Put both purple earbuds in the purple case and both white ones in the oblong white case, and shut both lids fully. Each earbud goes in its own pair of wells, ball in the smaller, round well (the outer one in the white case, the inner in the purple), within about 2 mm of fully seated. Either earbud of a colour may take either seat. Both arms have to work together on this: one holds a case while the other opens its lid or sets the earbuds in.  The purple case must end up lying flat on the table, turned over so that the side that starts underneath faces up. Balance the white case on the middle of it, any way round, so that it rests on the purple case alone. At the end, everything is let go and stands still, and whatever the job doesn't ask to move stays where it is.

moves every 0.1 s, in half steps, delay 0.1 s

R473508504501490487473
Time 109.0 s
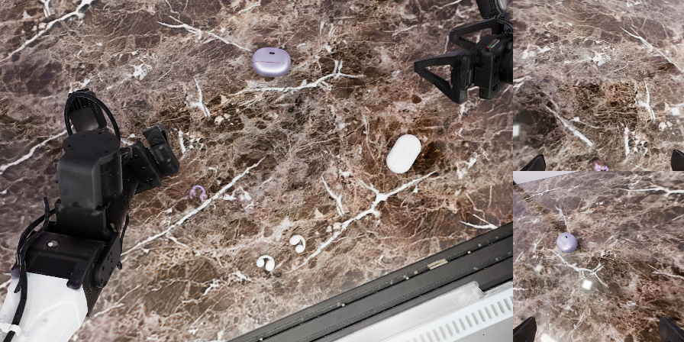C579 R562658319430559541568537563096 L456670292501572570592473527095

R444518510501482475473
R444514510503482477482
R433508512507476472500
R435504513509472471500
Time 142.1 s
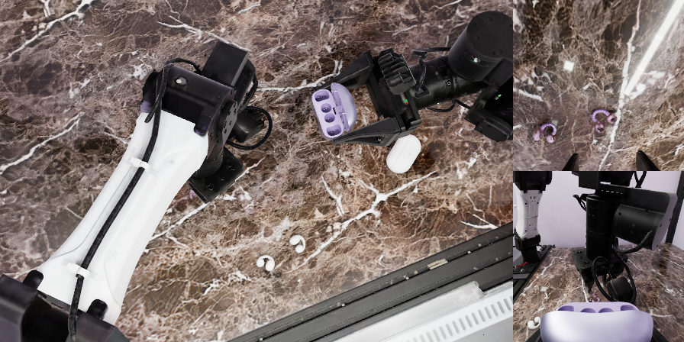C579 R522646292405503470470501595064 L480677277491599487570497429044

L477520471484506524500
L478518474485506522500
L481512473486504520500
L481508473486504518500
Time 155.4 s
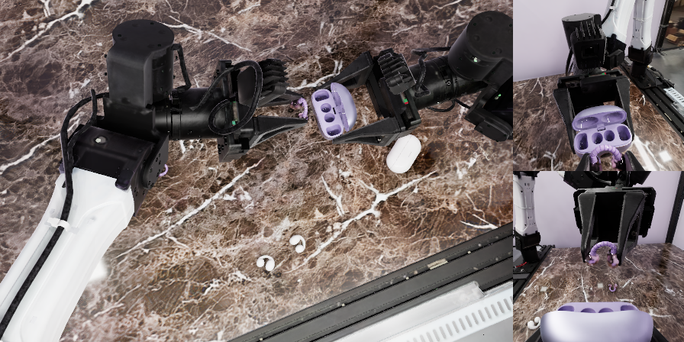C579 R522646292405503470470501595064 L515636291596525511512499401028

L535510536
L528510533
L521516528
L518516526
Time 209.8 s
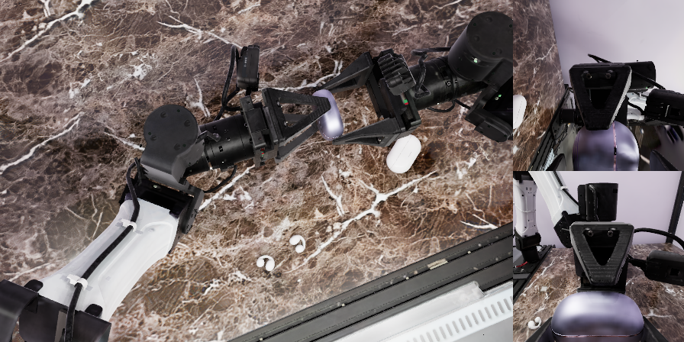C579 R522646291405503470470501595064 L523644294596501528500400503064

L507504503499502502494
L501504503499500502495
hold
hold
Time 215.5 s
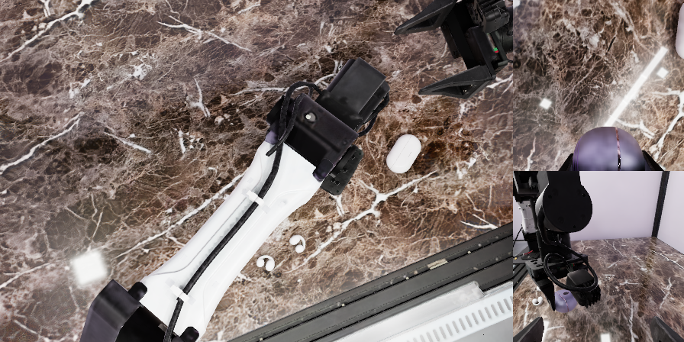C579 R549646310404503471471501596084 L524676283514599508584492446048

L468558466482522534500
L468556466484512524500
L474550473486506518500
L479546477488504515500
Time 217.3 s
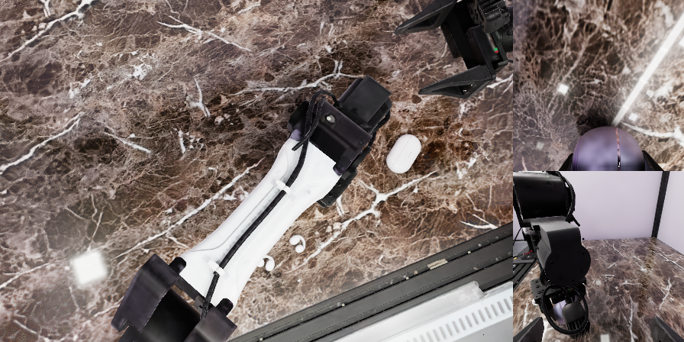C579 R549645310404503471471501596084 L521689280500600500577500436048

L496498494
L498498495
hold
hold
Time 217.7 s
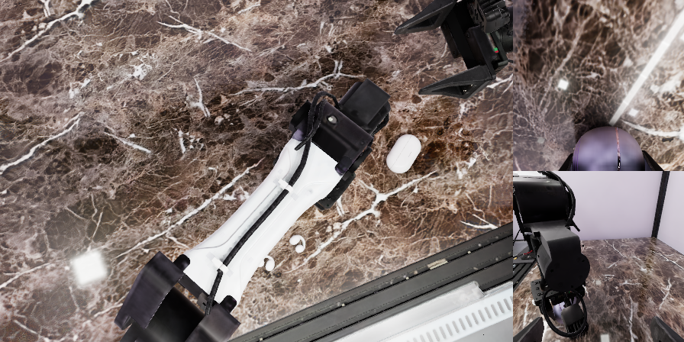C579 R549645310404503471471501596084 L520690278498600498577500436048

L501498503
L503498503
L503498503
L503498503
L501498503
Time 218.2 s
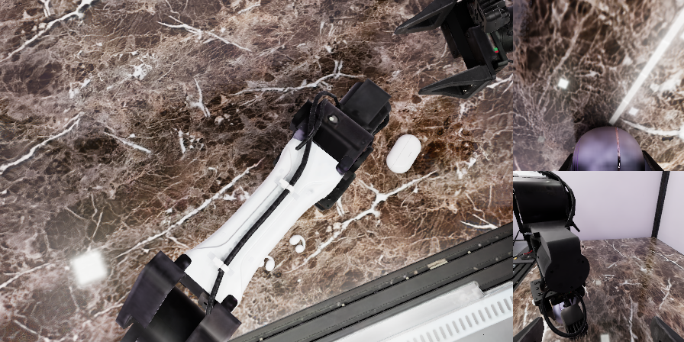C579 R549645310404503471471501596084 L520690278497600498577500436048

hold
hold
R505480509 L501498503503500499525
R512458520 L499498502501500498525
R518430531 L499478502501500498519
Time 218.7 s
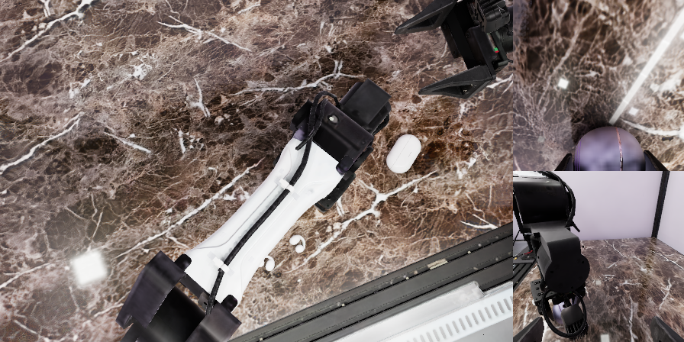C579 R549645310404503471471501596084 L520690278497600497577500436062

R525408540 L500456500
R531404542 L499436502
R533412537491496496500 L499422502
R524450520485494494500 L507420498503498499500
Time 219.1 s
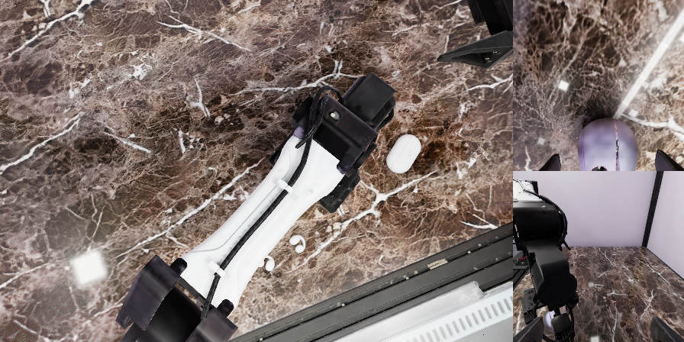C579 R552630317404503473473495596084 L521684280499600500577500436072

R517482507485494494500 L514426493504498500500
R512504496484492496500 L540458492511496494500
R510506496488494497500 L562486495518494488500
R508502497492494499500 L557504497515492489500
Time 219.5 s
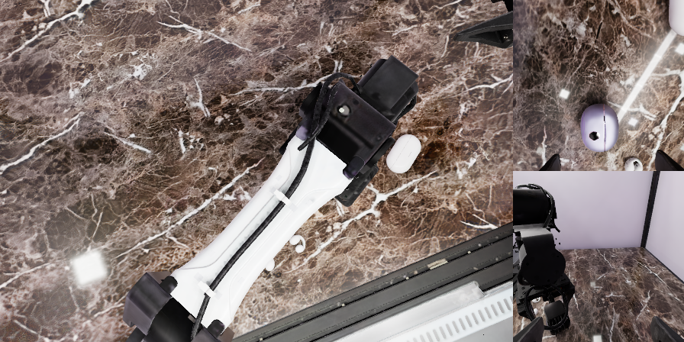C579 R553625319404503473473498596084 L527674280503600505577501436072

R507502498492496499500 L573496512525490480500
R505502498492496499500 L583480529534486473500
R506500502494498498500 L572478531534488475500
R504502501 L579468533537488472494
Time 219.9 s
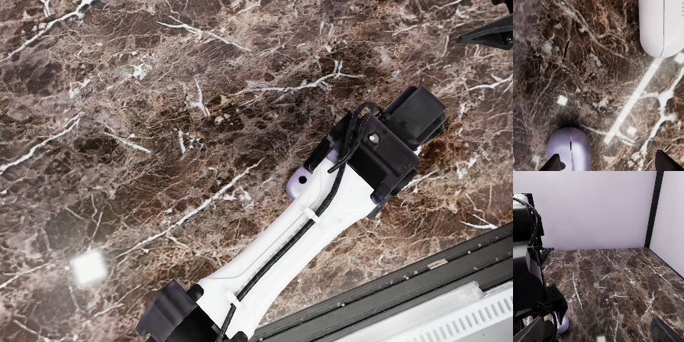C579 R554625318404503471471500596084 L535679278507599511578501438072

L579456533538488470494
L577452535538488470490
L561450531533490472494
R499498504 L551456529529492475500
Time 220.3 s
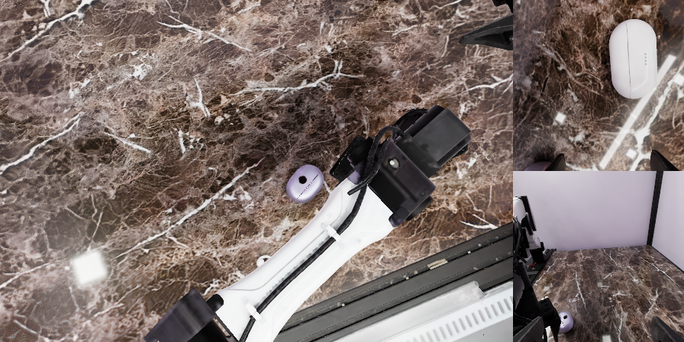C579 R554626318405503470470503595084 L545681280514596522580502440063

R499498504 L541458527526492478500
L538458528523492479500
L537458525523494481500
L534460522520494482500
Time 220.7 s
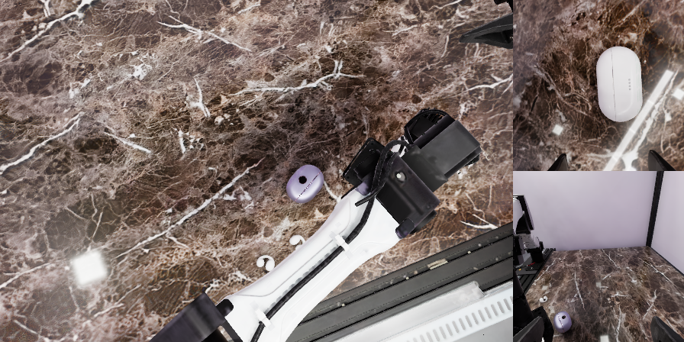C579 R554625318405503470470501595084 L550682282519594530582502442061

L529466518519494484500
L526468517517494485500
L526470517517496485500
L523466518514496486500
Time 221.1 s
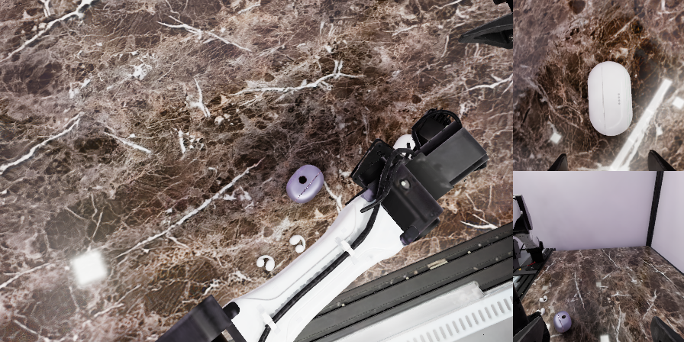C579 R554626318405503470470502595084 L553683282521592534582502443061

L517464517513496488500
L513464516511496489500
L511466515510496491500
L510466513510498491500
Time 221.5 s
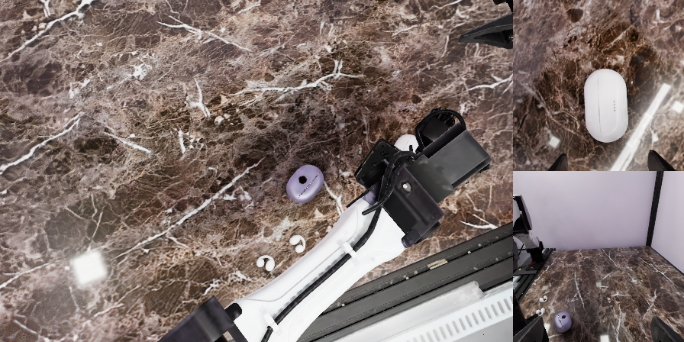C579 R554626318405503470470502595084 L555683283522591535583501444061

L510466513510498491500
L510468513510498491500
L506470507507498492500
L503474503504498495500
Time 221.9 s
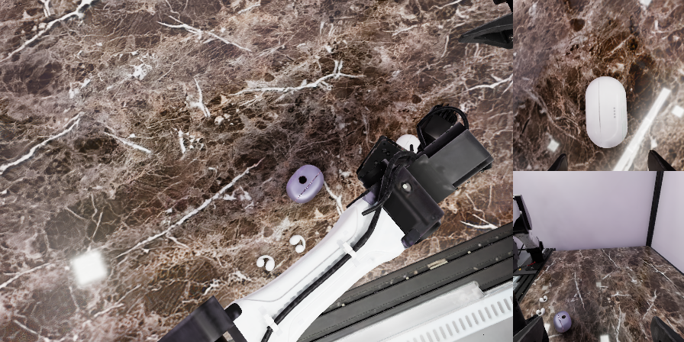C579 R554626318405503470470502595084 L556681284524589538583501445061

L502482501
L500492500
hold
hold
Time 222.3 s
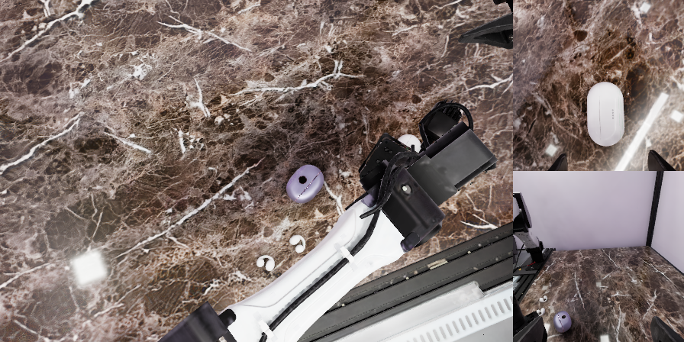C579 R554626318405503470470502595084 L556678285526588540584500445061

hold
L508518512
L515532521
L518538524
L511566521496502505500
L503588514492502510500
L499588513492502510500
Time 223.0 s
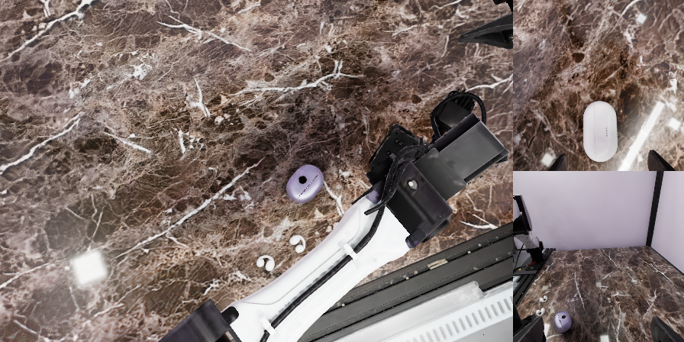C579 R554626318405503470470502595084 L560676288529586542584499445061

L505574515495504507500
L503560514495504507500
L504554517496504505500
L504554517496504505500
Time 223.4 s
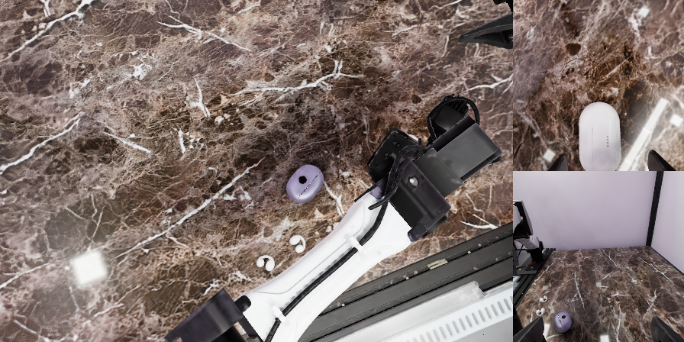C579 R554626318405503470470502595084 L561681288528587542584500445061

L497564512495504507500
L494566510494502509500
L493562508493502508494
L492556510495502507494
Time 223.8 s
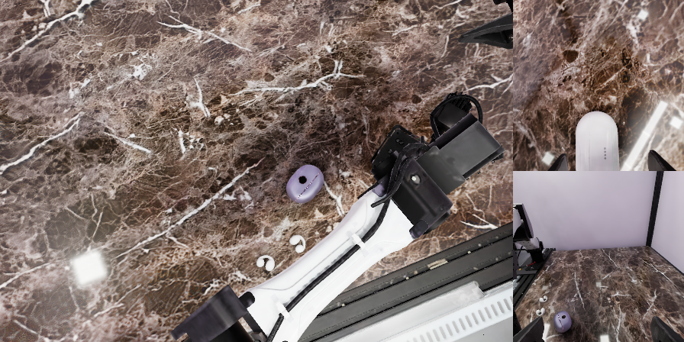C579 R554626318405503470470502595084 L562683290528586542584499445060

L493552508495502507500
L491548507495502507500
L491548507495502507500
L491548507495502507500
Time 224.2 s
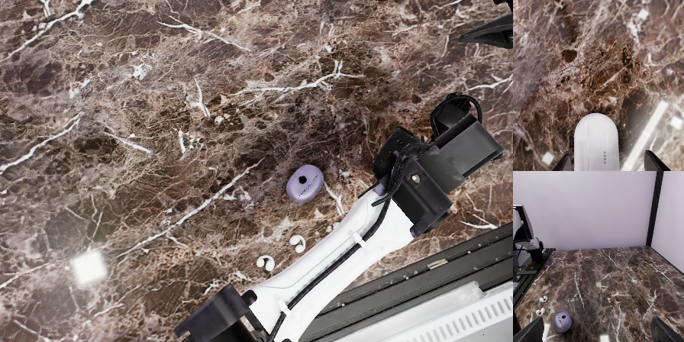C579 R554626318405503470470502595084 L562684290528586542584500445056

L491544507495502507493
L493532508497502503493
L498510506498502499495
L503492503
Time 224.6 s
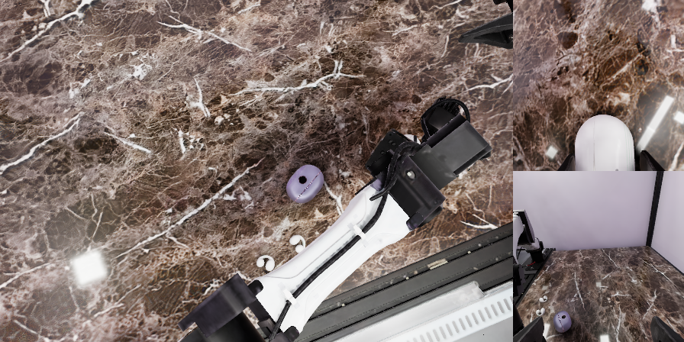C579 R554626318405503470470502595084 L560691291525588540583502445049

L505492498
L506492496
L505492498501502498460
L503492497501500498460
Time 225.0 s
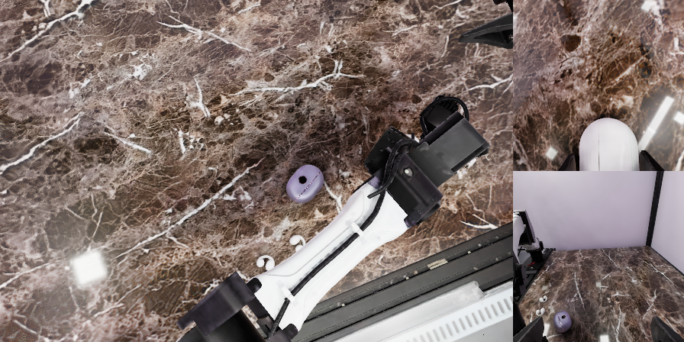C579 R554626318405503470470501595084 L560691291525588540583501445044

L501494496500500500462
L503492497500500500462
L501494496500500500462
L501494496
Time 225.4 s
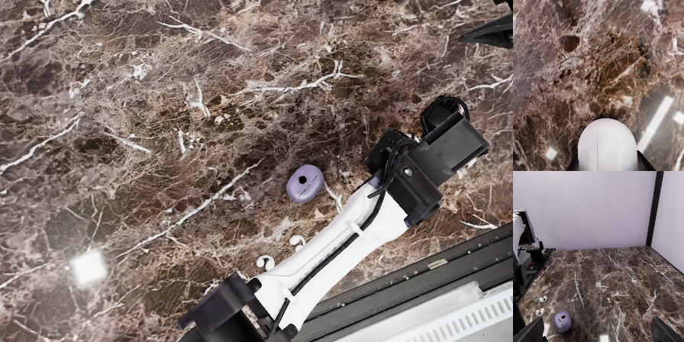C579 R554626318405503470470501595084 L561690291526588540583501444040

L501496496
L501494498
L501494498
L498496499
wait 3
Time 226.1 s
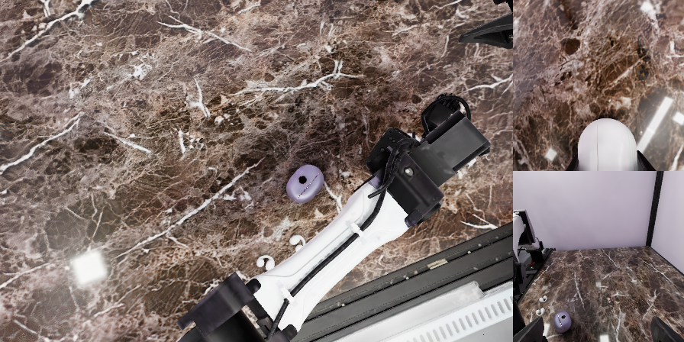C579 R554626318405503470470501595084 L561690291526588540583501444040

L496470499500500500490
L496440499501502498490
L498434499
L495430496504516489490
L487436490508530484490
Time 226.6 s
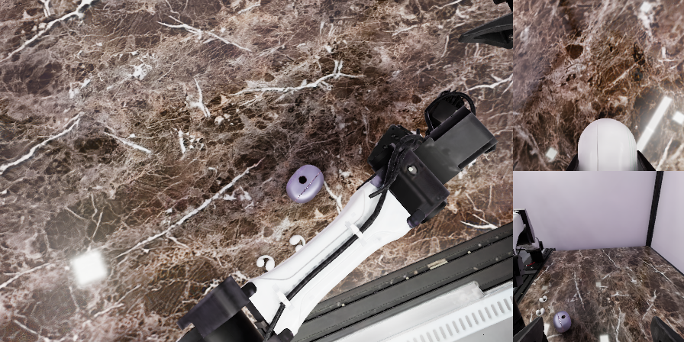C579 R554626318405503470470501596084 L561685291526588540583501444040

L478438485513542479490
L484420502521546468490
L494412515531548461490
L497420514535550460490
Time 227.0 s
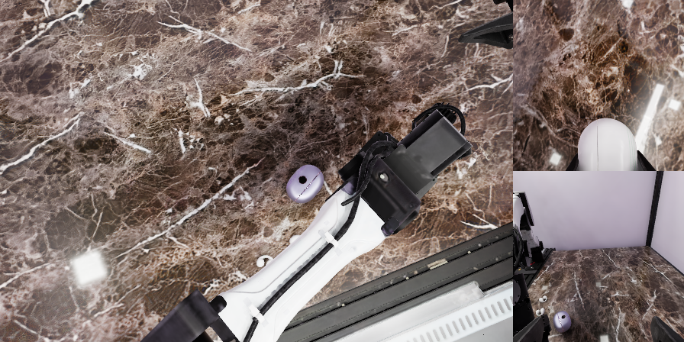C579 R554626318405503470470501596084 L554681286536587534573497432040

L498432506538552463490
L498436499539552466490
L496436499543550468490
L496432499546550466490
